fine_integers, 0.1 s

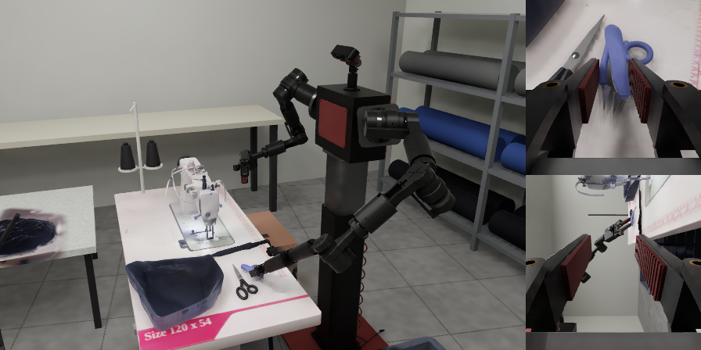R 328 -244 125, 31 95 -1, 0 -1 -100, 44. L 490 397 27, 28 -73 -62, -94 -35 -1, 28. Camera 936 1678 870, -32 -88 -34, -94 34 0
32768,-24394,12513,-15641,2540,-2493,4362,49000,39681,2690,20174,-14047,9835,2834

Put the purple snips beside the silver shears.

32712,-24052,12815,-15624,2424,-2495,4526,48948,39510,1956,20067,-14046,9789,0
